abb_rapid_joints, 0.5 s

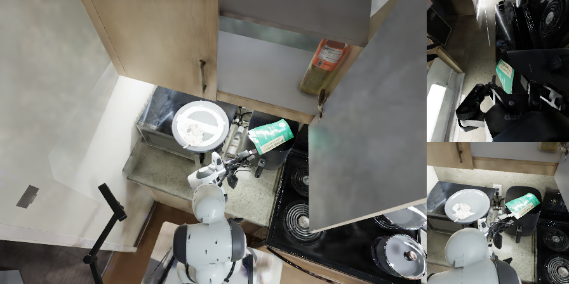R joints 26 -4 -10 -152 -112 102 61, 534 -76 306, 67 -74 0, 0 0 -100, 63. Camera 17 -13 1474, 41 11 -91, 27 -96 0
MoveAbsJ [26.0,-4.4,-9.5,-151.8,-112.3,102.4,61.4], vmax, fine, tool0;
g_MoveTo 62.8;

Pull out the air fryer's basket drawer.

MoveAbsJ [27.1,-6.7,-8.3,-153.2,-110.0,101.2,59.9], vmax, fine, tool0;
g_MoveTo 62.1;
